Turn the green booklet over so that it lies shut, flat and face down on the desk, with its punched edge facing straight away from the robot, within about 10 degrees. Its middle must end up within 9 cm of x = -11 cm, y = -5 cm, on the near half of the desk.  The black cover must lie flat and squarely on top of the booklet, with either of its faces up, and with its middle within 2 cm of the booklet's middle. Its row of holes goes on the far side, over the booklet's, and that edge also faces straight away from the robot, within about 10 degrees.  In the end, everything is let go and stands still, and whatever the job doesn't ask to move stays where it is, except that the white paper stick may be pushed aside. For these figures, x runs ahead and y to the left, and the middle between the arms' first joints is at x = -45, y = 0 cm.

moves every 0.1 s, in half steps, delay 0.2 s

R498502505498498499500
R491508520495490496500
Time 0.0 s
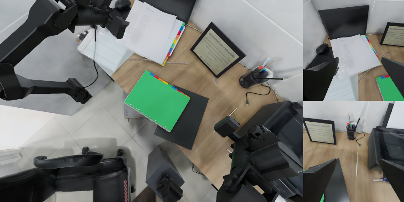C579 R580621248554565554572497431086 L470619358555563554572498430086

R477520542492478492500
R464528563489468486500
R447538581487460481500
R429544591484452478500
R408554600481444474500
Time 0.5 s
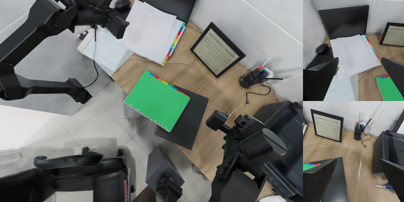C579 R573627260547565559584486448086 L470619358555563554572497430086

R389560600481438468500
R366564596483434464500
R347568584484432462500
R332570570486428461500
R320574552490426458500
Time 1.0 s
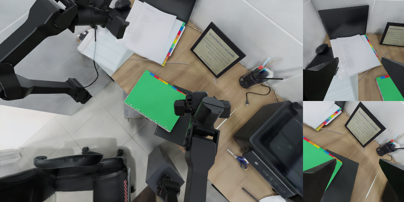C579 R542642284529565570590456503086 L470619358555563554572497430086

R317572529492428457500
R318570507494430458500
R324566488498432460500
R336560471502436461500
R352554459505442465500
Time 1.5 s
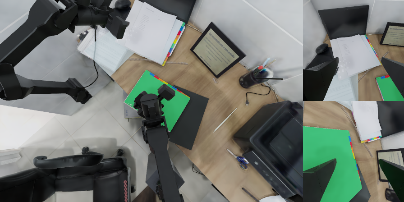C579 R496660289504564577549432554086 L470620358555564554572497430086

R370546452505448469500
R395540452505456474500
R419532456504464480500
R441522465504474486500
R466514478503486493500
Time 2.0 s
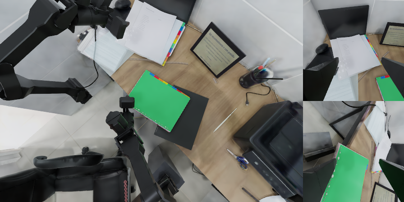C579 R466672278486562577503423563086 L470620358555564554572497430086

R486506492502496496500
hold
hold
hold
hold
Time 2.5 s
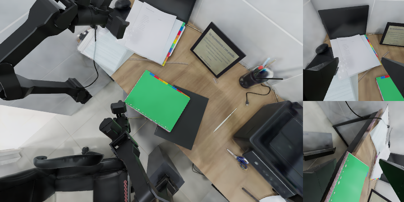C579 R462674275484562577497422562086 L470620358555564554572497430086

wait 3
R501508503508498501500
R501520503515494500500
R505528502518494499500
R503526503518494499500
R505528502520496500500
R504528502521496498500
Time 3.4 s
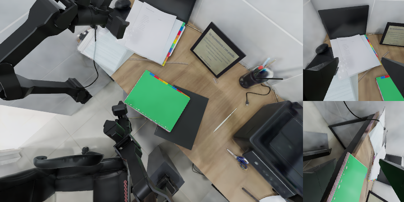C579 R462678276481553583495415553086 L470620358555564554572497430086

R504526502519496497500
R503524503518496499500
R508526506516498498500
R511522509516500498500
R511520514513502499500
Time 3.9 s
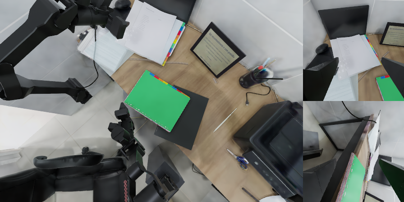C579 R463685276478539589493408538086 L470620358555564554572497430086

R511520516513504501500
R511516520513504501500
R513516519511504500500
R512512518509504500492
R512510518507506499492
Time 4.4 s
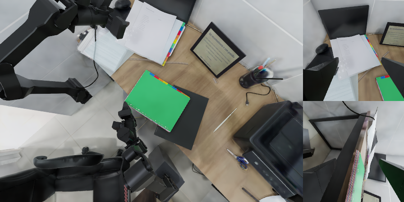C579 R466690280480529594494404528086 L470620358555564554572497430086

R513508521504506500493
R515506522503506499500
R513502521501502498492
R513502519
R509502510500500500460
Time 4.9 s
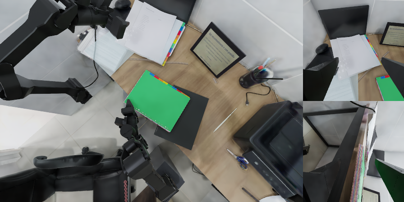C579 R469691285485526595494403525071 L470620358555564554572497430086

R503500503500502500460
R497496501500500500460
R499494502500500500468
R502496501500500500484
R501500498498500499489
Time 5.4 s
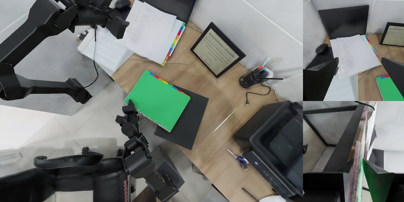C579 R470690287485524596495403524011 L470620358555564554572497430086

R502492496498500499489
R501482498498500499489
R501476498
R501474498
R502474496
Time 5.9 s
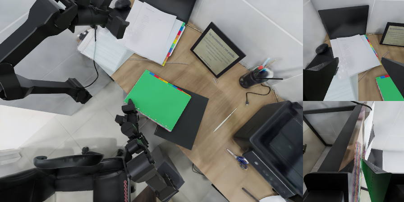C579 R470686287485525596495403525009 L470620358555564554572497430086

R501472498
R501472498
R500468500
R502468501
R500470500
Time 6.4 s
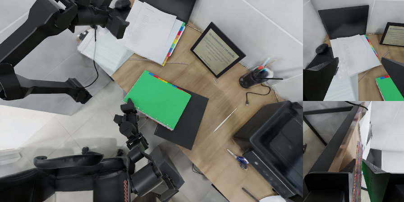C579 R470680287485527595495404526009 L470620358555564554572497430086

R500470500
R500468500
R499480502
R497490501
R499494502
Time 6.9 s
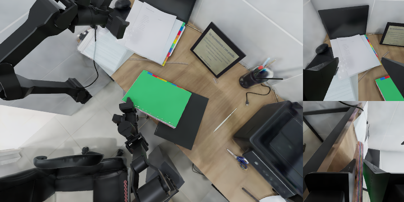C579 R470674287485527595494404527009 L470620358555564554572497430086

hold
R502496501
hold
R500494500
R500484500502498501491
R500470500502496501491
R500456500504492502491
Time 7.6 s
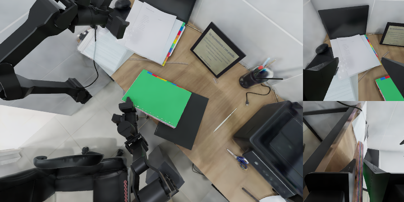C579 R470672287484527595495404526009 L470620358555564554572497430086

R501442498504490502491
R503430493505490502491
R506420487505488502491
R511414481505488502491
R512408473507486503491
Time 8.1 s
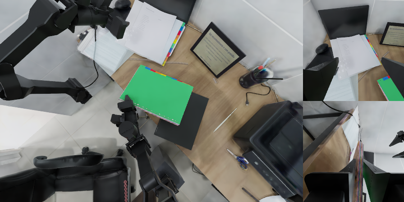C579 R470657286476523595495403522009 L470620358555564554572497430086

R512406462509484504491
R518404453510484502491
R520408443511484500491
R523414433511482500491
R524418425511484500491
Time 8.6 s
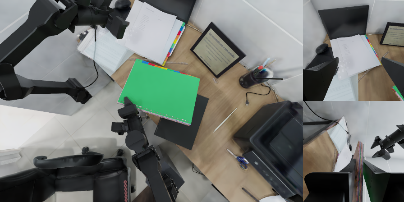C579 R474634276463516592495401515009 L470620358555564554572497430086

R524430421511484500491
R522438416511484500491
R523446414511484500491
R518458414512484499491
R516466418512486499491
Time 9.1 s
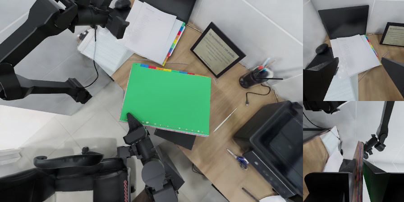C579 R480616256451507587495400505009 L470620358555564554572497430086

R514476423512488499491
R511484431510490498491
R509488440508490497491
R506492452507492499491
R505496465504494500491
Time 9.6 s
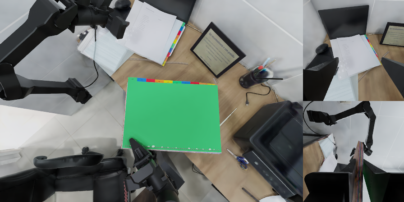C579 R484610238443500582493400496009 L470620358555564554572497430086

R503498479
R503500493
R500496496
hold
hold
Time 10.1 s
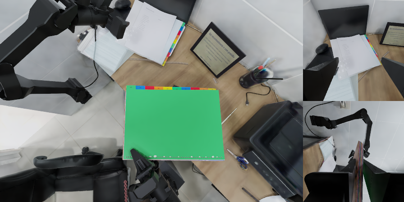C579 R484610233440499580494400494009 L470620358555564554572497430086

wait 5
L502502496500502500500
L509498489505510502500
L519496476510520502500
L530494461515530505500
L538492449522538505500
L543490436528546506500
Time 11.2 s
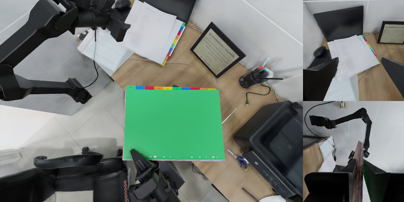C579 R484609233440499580494400493009 L474619353561561551563503422086

L544488425533552504500
L545488413536558503500
L543488403540562502500
L538488394546564500500
L529488388550564496500
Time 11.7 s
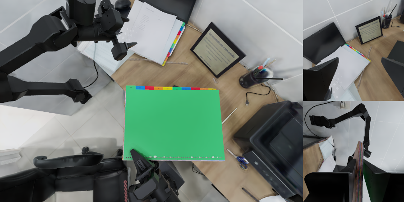C579 R484609233440499580494400493009 L485616333579551533520529407086

L523486383552566492500
L513488381553566488500
L505488380553564484500
L495486382553560479500
L487488385552558477500
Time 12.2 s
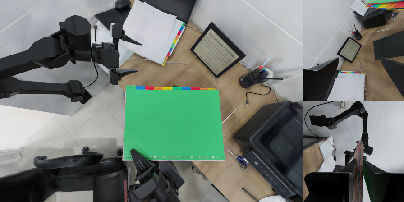C579 R484609233440499580494400493009 L490613303594535501475568431086

L479492393550556476500
L473490398545552472500
L469492408541546472500
L466492418537540470500
L465496430532536472500
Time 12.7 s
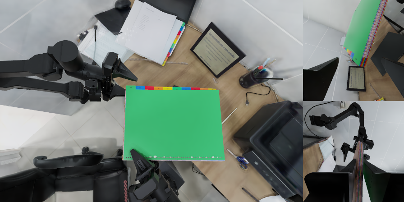C579 R484609233440499580494400493009 L484610275592520466472593478086

L468496444526530474500
L474498456520524480500
L480498467515516485500
L487498481508510491500
L494498493504504495500
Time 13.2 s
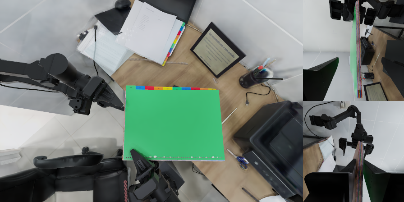C579 R484609233440499580494400493009 L477609262584512448488599504086

hold
hold
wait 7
L507502494498500499493
L513502490497502497493
L511500494
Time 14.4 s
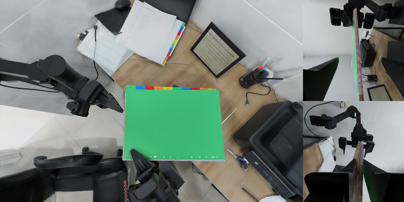C579 R484609233440498580494400493009 L476609260583511446491599506080

L511502496498500499495
L510500491496502498492
L512502492
L510502493499502497494
L510502493499500497493
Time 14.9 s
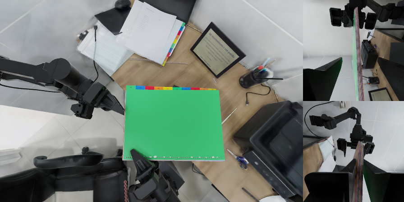C579 R484609233440498580494400493009 L479609258583508445493600504073

L508500492497502497500
L509500495
L510502498498500499492
L507502494498502499493
L507502494
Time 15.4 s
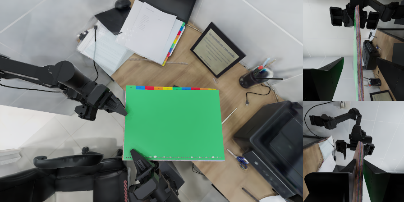C579 R484609233440499580494400493009 L482610257583505444495600502060

L507502494
L509502495498500499500
L508500497499500497494
L506500496499500497494
L507500494
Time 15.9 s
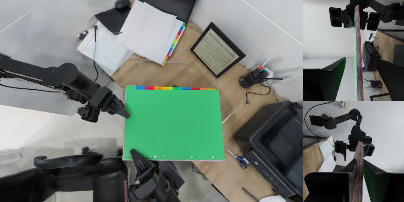C579 R484609233440499580494400493009 L483610255582504443496600501054

L507502494498502499500
L508502497
L505502498498500499460
L503502499500500500460
L500500500500500500464
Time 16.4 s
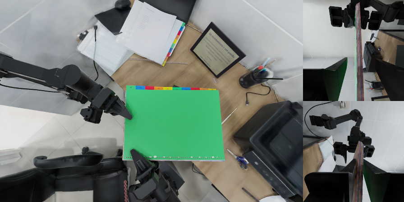C579 R484609233440499580494400493009 L485610254581502442498600501037

L500500500500500500486
L500504500499500502493
L500504500499500502493
L500502500500500500493
hold
hold
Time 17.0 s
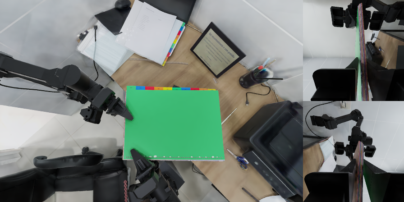C579 R484610233440499580493400494009 L485610254582501442498600500007

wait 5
R500500500502500501540
R500500500502500501540
R497502501500500500540
R499506502498500499540 L499494502
R499506502498500499530 L497490501
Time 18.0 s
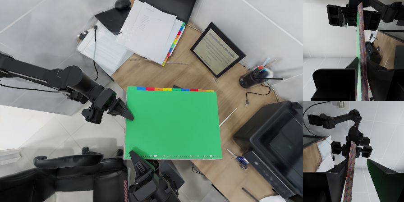C579 R484608232440496580494401490055 L485612254582504442495600500007

R501504503498500499520 L498492499
R498504499 L498494499
hold
hold
hold
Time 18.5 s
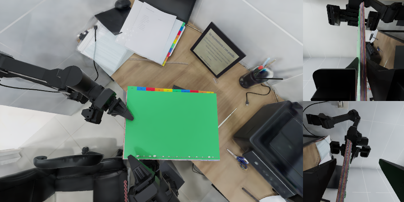C579 R484608232440495580494401490086 L485611254582503442496600500007

hold
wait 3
L503498503
L510496513501496503493
L516488524502488505493
L524486539502482510493
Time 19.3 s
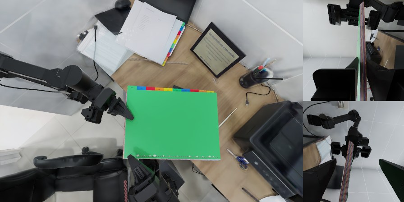C579 R484608232440496580494401490086 L486610255582503443496600500007

L531480553501476512493
L530474566503474514493
L528470576502470516493
L524470589501466518493
L518470598503462519493
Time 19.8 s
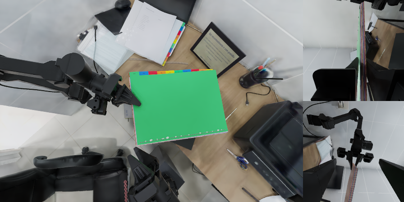C579 R484608232440496580494401490086 L493605269591514461485599501007

L509468604502460521493
L498468604501460522493
L487470610501458522493
L473472606499458522493
L461472603499458522493
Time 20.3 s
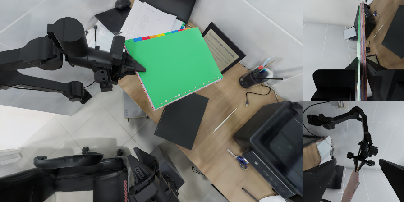C579 R484608232440496580494401490086 L495597295595531494468595495007

L453474597499458522493
L444478589497460521493
L438482577497462521493
L435484568497464521493
L438486556496468518493
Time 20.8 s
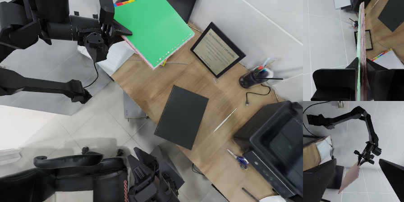C579 R484608232440496580494401490086 L483591319584548526456587481007

L441488546495472515493
L445492535496476514493
L454494526497480512493
L469496517499486508493
L483498510498492504493
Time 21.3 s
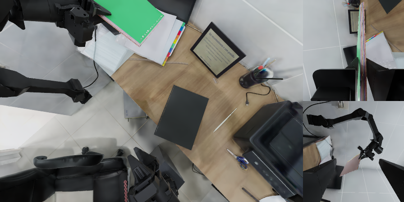C579 R484608232440496580494401490086 L469588330569559542450581468007

L494502504
hold
hold
hold
hold
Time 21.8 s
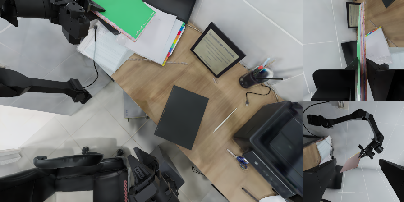C579 R484608232440496580494401490086 L467587331566561544450580466007

R502500505499500502500
R504508517493504506500
R510520533484508511500
R515532550475514517500
R523542562468518523500
R530552570464520528500
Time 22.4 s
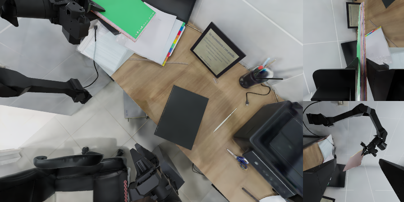C579 R486611238444499583500400500086 L467588331566561544450579466007

R545562577461526533500
R553574578459530539500
R564582574457534544500
R575592568457538549500
R584600559458542551500
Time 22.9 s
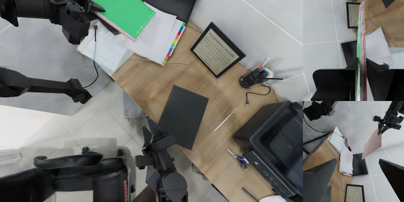C579 R497628257463517591534411530086 L467588331566561544450580466007

R588602548461544555500
R592602534465546555500
R592604519467546555500
R586600507470546553500
R580596496475546552500
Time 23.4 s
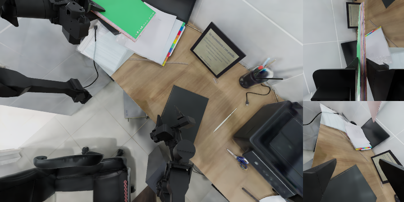C579 R520654268487537592580450532086 L467588331566561544450579466007

R571586487479544548500
R563576482482542542500
R551566479486536537500
R540554478489530530500
R528538482493522521500
